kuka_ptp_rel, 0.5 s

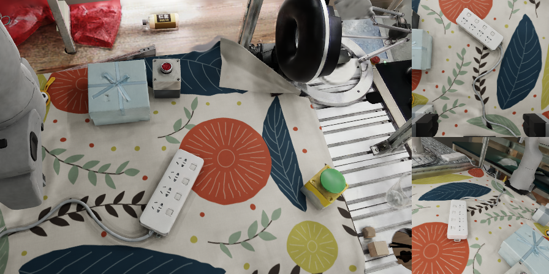R joints 0 -37 -1 -159 0 120 45, 325 -6 334, -3 0 -100, -1 -100 0, 78. Camera 478 -265 822, 18 43 -89, 97 -23 8

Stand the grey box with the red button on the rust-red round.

PTP_REL {A1 3.40, A2 12.18, A3 4.87, A4 4.16, A5 3.17, A6 8.26, A7 7.38}
